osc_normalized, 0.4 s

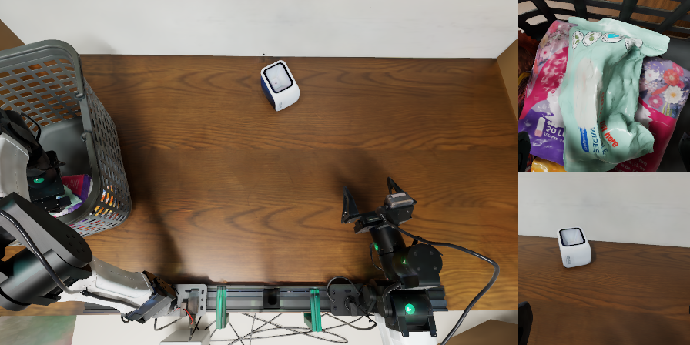R 240 -215 191, 98 19 -7, 19 -98 4, 97. L 244 520 128, -14 32 -94, 89 45 2, 93. Camera 63 34 789, 33 -1 -94, 0 -100 1

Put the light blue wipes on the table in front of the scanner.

[0.000, 0.000, 0.000, 0.000, 0.000, 0.000, -1.00, -0.013, 0.022, -0.074, 0.000, 0.004, 0.005, -0.88]
